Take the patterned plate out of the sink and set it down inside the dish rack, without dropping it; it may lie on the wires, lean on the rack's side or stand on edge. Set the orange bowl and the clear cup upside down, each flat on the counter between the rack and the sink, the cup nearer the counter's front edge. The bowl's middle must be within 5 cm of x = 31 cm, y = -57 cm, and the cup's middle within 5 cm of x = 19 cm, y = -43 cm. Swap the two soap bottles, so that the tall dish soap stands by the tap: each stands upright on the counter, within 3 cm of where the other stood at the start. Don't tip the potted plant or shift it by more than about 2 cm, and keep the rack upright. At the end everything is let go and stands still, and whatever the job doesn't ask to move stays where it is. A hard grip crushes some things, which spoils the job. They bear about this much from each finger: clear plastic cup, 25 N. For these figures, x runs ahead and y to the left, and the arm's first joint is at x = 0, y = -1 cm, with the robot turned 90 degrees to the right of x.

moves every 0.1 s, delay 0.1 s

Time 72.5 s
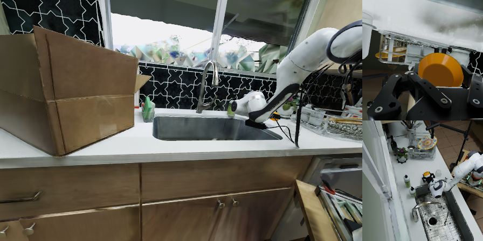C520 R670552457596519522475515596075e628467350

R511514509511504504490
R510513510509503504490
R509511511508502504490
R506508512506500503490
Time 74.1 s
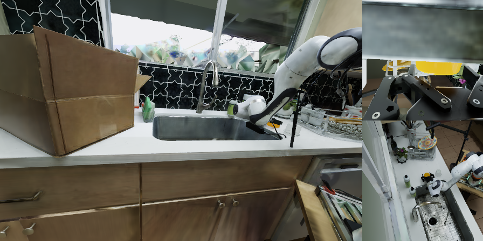C520 R676559457596521518481501598089e628470354

R501501505
R500500502
hold
hold
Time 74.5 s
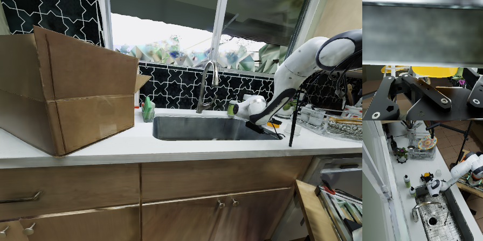C520 R676560459596522518481500598089e628470354

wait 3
R495486499
R491472498
R480453500499497500500
R471437499498494501500
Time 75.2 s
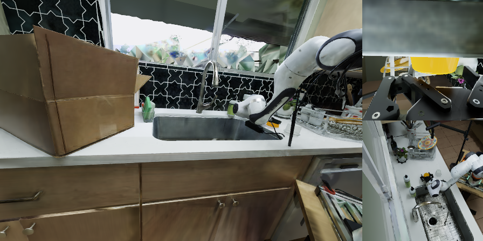C520 R675558460596522519480499598089e628469353

R458434502495489503500
R450438504494485504500
R450452504493484505500
R454467505492483505500
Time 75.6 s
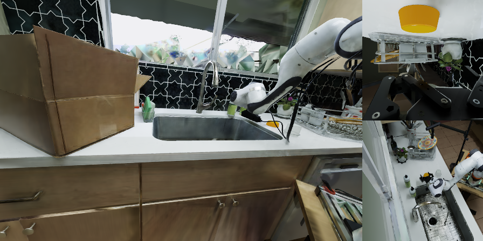C520 R662541464592526529470499595089e630463346

R460478506492483505500
R462486508492482505500
R461490509492481505500
R465492507493483504500
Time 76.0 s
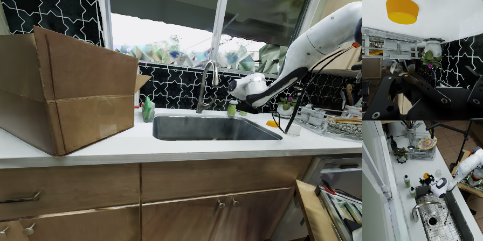C520 R647534469584533543454501589089e631458341

R463493507493482504500
R462495509493482504500
R466496507493483504500
R465498508493483504500
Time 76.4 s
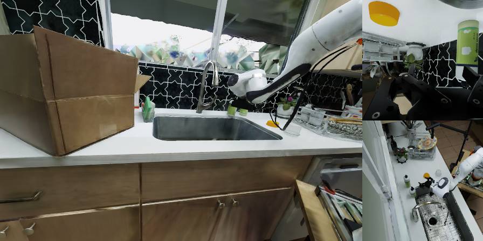C520 R635533474573540555439502579089e633457339

R463499510493482504500
R467499510494483504500
R465499512494483504500
R466498513494483504500
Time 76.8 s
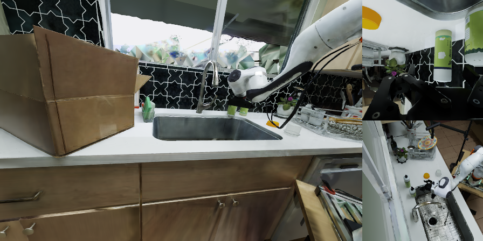C520 R623534478561547564427502568089e633456339

R467498513495484503500
R478497508496488502500
R481498507496490501500
R483499507496491501500
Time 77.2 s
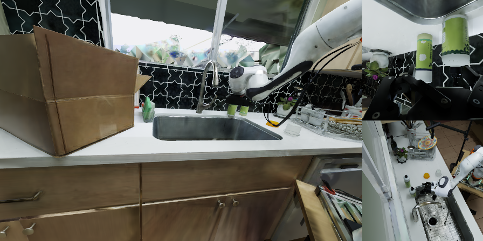C520 R614534482549552570417501556089e634456339

R483500507496492501500
R485501506497493501500
R487502506497494501500
R489503505497495501500
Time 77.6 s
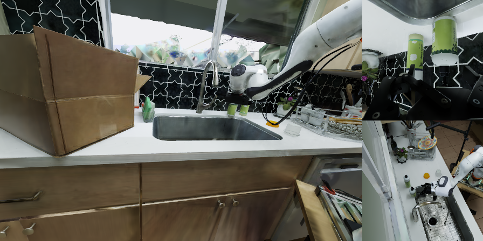C520 R609533483542553573413500550089e634456339

R490503505497495501500
R490503505497495501500
R490503505496496501500
R492502504497497500500
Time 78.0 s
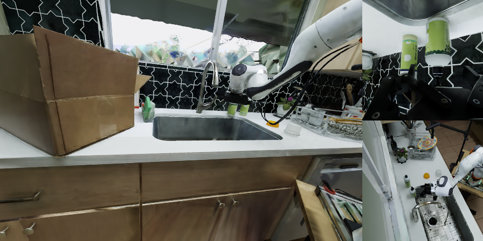C520 R606533485538554575411499546089e634456340

R495502503497498500500
R497503502497498500500
R498503502
R499503502
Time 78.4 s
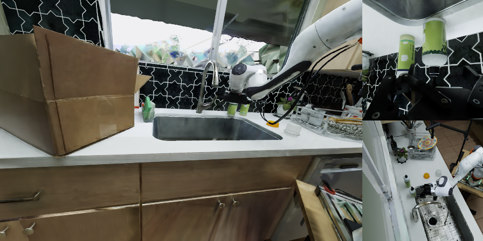C520 R604533485536555575410499544089e634457340

R499503501
R499502501
hold
hold
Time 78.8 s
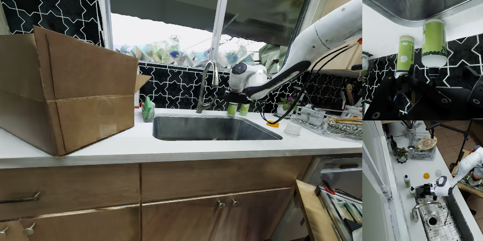C520 R604534486536557574410500543089e634457341

hold
hold
hold
R505508511
R510517522
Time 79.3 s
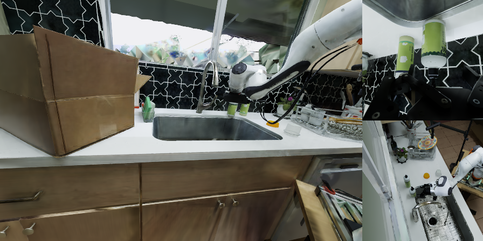C520 R604534486536557574410500543089e634458341

R513522529
R515526535
R515526538
R512521534
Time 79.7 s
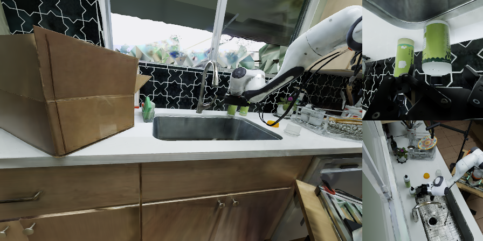C520 R608540493535558574410500543089e634461347

R510517531
R508514527
R504508519
R502504513
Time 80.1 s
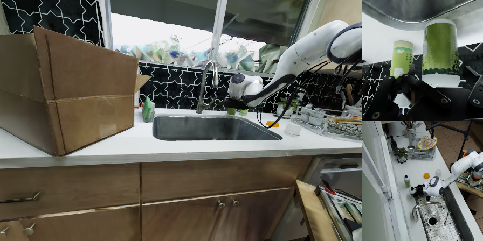C520 R612546501536558573410500543089e633467353

R500500508
R500498504
R500498503
R501498501
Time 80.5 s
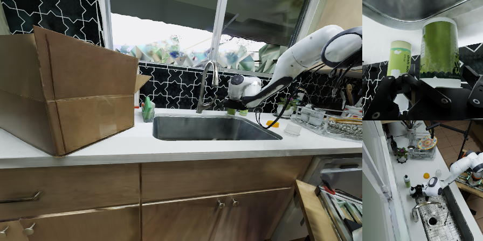C520 R612547503535557574410500543089e632469355

R501499501
R502499501501500499460
R501499501501500499460
R500499501501500499460
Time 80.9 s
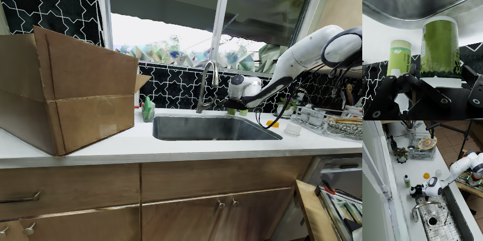C520 R613547503535557574410500543081e632469355

R499499500501500499465
R499500500501501500473
R499500500500501500474
R499496500500501500474
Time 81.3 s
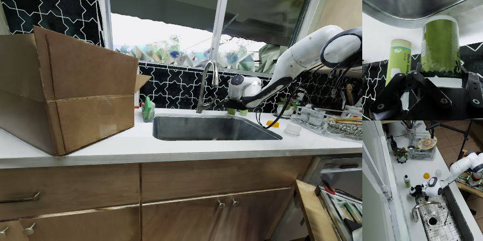C520 R613547504536557574410501543066e632469355

R500492500
R500482500
R501472500
R501473500
R503476498
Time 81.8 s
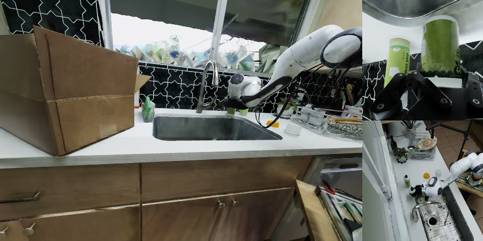C520 R612546504535557574410500543066e632469355

R504482496
R505485495
R505486495
R505486495
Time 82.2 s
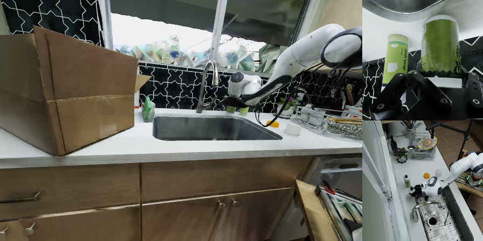C520 R611544505535557575410500543066e632469355

R505488495
R503491495
R502497496
R502502497
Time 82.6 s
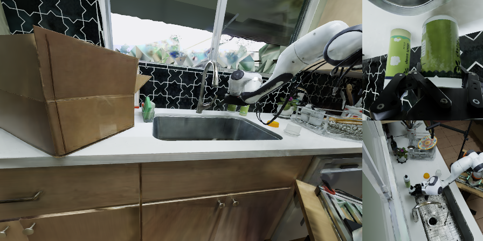C520 R612540504536556574410500544066e632468354

R502504497
R502504498
R501502499
hold
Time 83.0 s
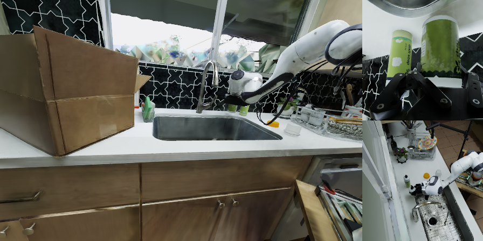C520 R613540504537557574410501544066e633468354

hold
hold
hold
hold
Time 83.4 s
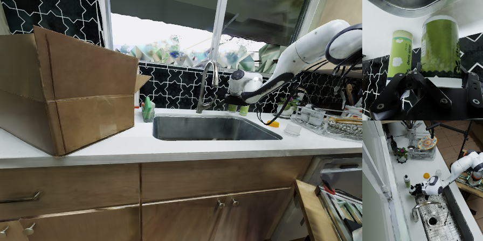C520 R613540503537557574410501544066e633467354

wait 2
R511496495
R523491490
R534487484
R541483480
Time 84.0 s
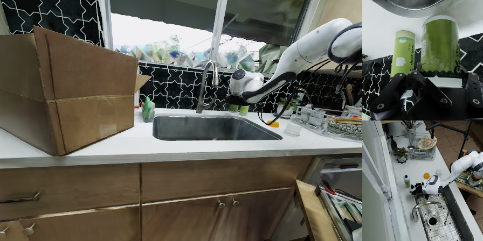C520 R616540502537557573411501545066e634466352

R540483479
R541486477
R540488476
R539490476
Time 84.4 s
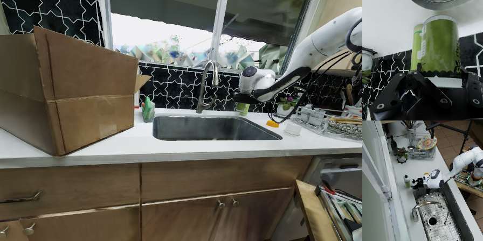C520 R628535497538557573411502545066e639459347

R540495475
R540498475502499502490
R539501476502499502490
R536509478
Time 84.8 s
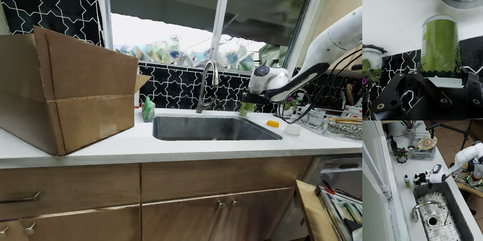C520 R641534490538557573411502545066e645454341

R532514480
R526516484
R520514488
R512513493
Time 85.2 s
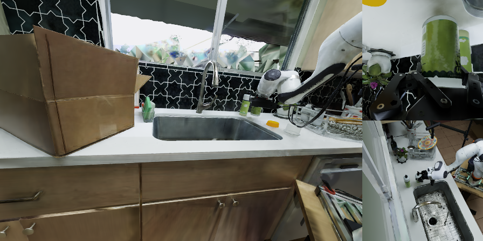C520 R651538484538557573410502544066e648452337

R507511498
R503510500
R502509502
R502508504
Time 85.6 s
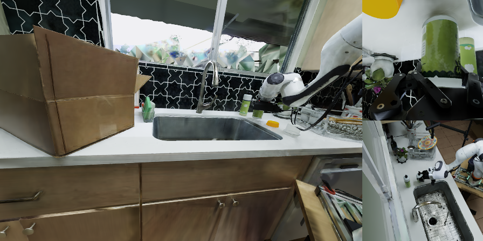C520 R653542482537558573410502544066e649452337

R502508506
R502509507
R502510508
R501509508
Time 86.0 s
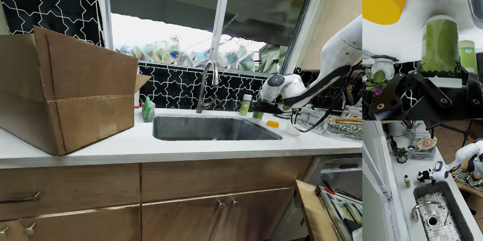C520 R654545481537558573410502544066e649452337

R501506509
R501503509
R501501509
R501501509
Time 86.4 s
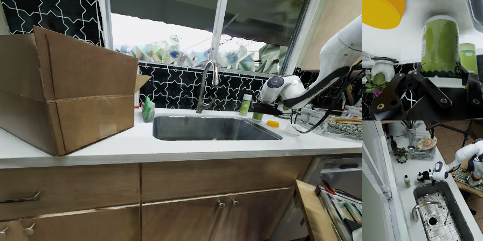C520 R654546480537558573411502545066e649452338

R501501509
R501500509
R500500509
R498499507
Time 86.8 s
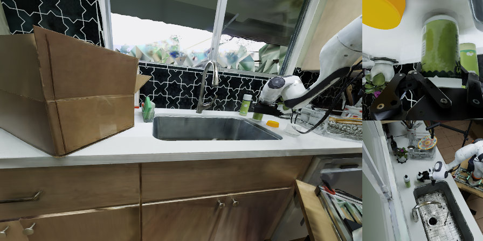C520 R655547481536557573410500544066e648453339

R497499505
R498499502
hold
hold
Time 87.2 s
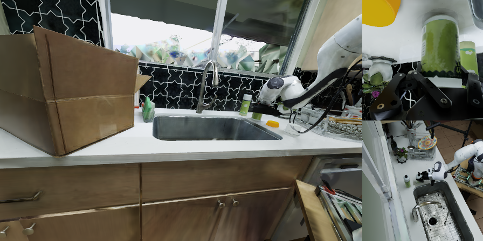C520 R654547483536557574410500544066e648453340

hold
hold
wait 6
R500500498500500500522
R499499497500500500522
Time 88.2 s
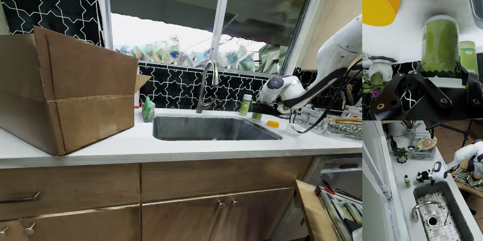C520 R654546483536557574410500544066e648453340

R495493489500500500522
R492487480500500500515
R486480465499500500505
R484475451
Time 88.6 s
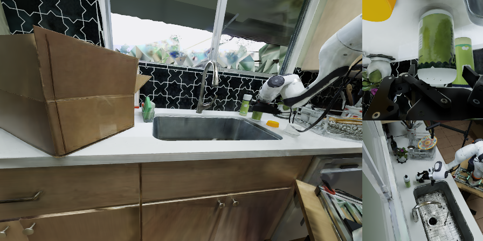C520 R652543482535556575410498543088e648452337

R479467451497502498500
R475462454495504499500
R472460473493506499500
R471462490492506500500
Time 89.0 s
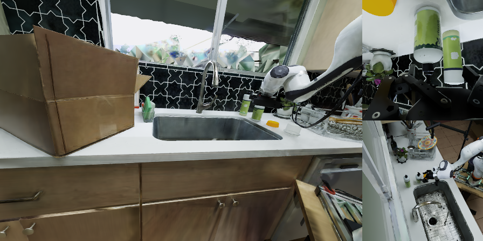C520 R644530474534555576410497543088e651447326

R476472509491506500500
R480481525491506499500
R486490531492506499500
R489500540492506499500
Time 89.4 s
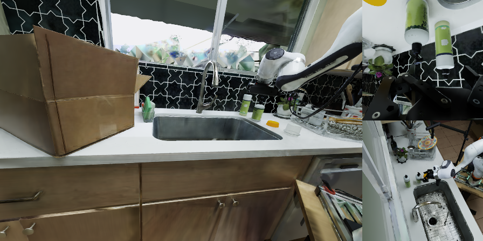C520 R637517475537560572412496548088e651446323

R490507545492506499500
R492511545492505499500
R494513536493504499500
R497516532493503499500
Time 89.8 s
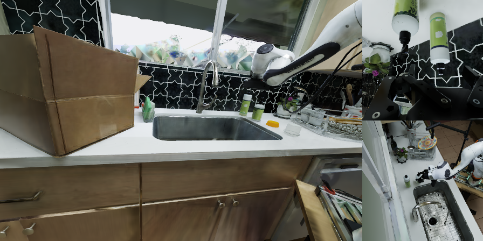C520 R634513485539562568414497552088e646450332

R500517527494503500500
R501517524494503500500
R501517521494503500500
R500517517494503500500
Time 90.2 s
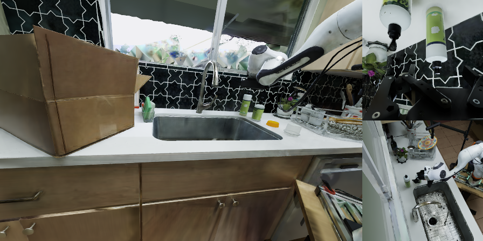C520 R634514493540563566415497553088e643453338

R499517515494502500500
R499517513494502500500
R500517512494502500500
R500518512493502500500
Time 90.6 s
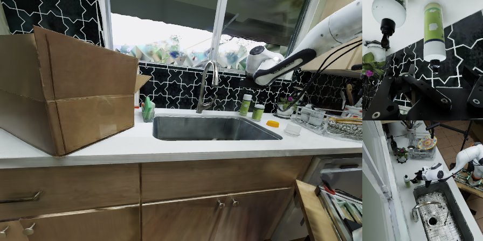C520 R634514497541564566416498554088e641456342

R500518510494502501500
R500518507494501501500
R500518504494501500500
R499518501494501500500
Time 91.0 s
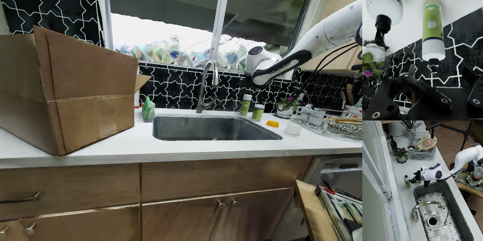C520 R634514499541564565416498555088e641457344

R499517500494501500500
R499517500494501500500
R499515501495501500500
R500510501
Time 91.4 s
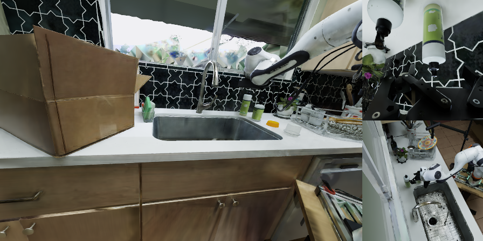C520 R634516499541566563417500555088e640458346

R500505501
hold
R500498499
R500498499
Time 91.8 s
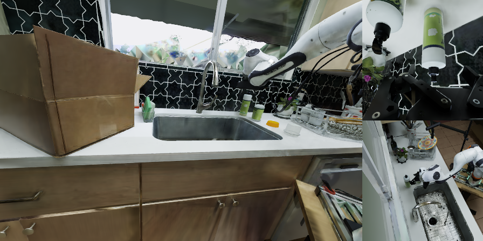C520 R634519500542568561417501556088e640460347

R500499498
R500499498
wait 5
R506510508
R512520517
R515525522
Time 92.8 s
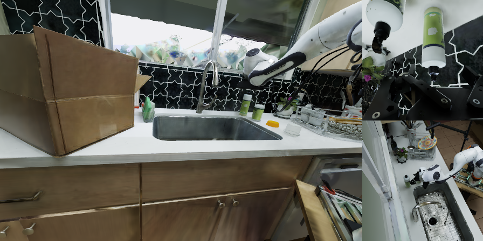C520 R635519500542568561417501556088e640460348

R517531531
R516532537502498501500
R513528537503497501500
R511524535503497501500
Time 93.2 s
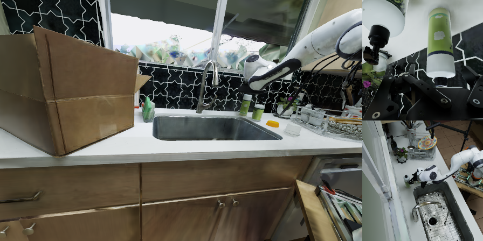C520 R641527505543569559418502557088e640464353

R508520532503498500500
R503513525503498500500
R500508521503498500500
R498504517502497500500
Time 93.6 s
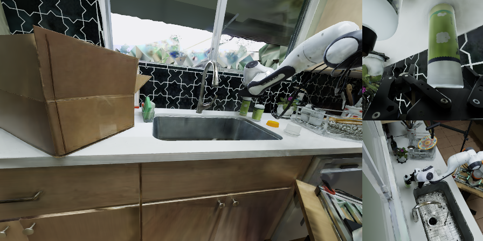C520 R644533510543569559418502558088e640469358

R498502514502497501500
R498501512502497501500
R498501511502498501500
R498502510502498500500
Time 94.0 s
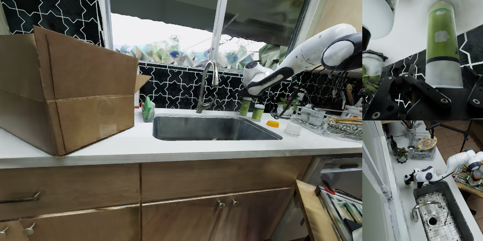C520 R644533512543569559418502557088e640470359

R498503510502498500460
R498504509502498500460
R500503507502498500460
R501501504501499500465
